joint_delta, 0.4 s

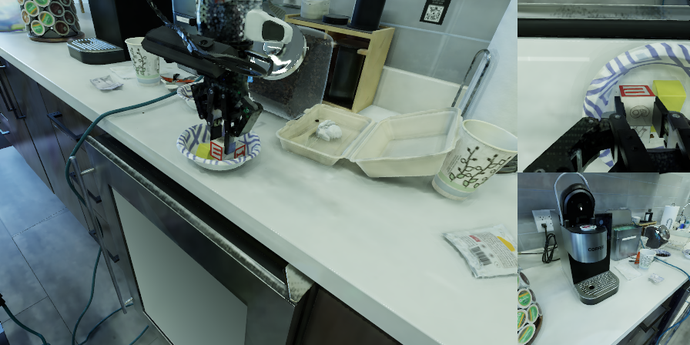R joints -27 24 -8 -106 3 129 -39, 522 -354 48, -4 0 -100, -4 100 0, 29. Camera 218 -685 302, 64 52 -57, 67 -74 7

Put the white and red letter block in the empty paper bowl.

R498482506461504537474471
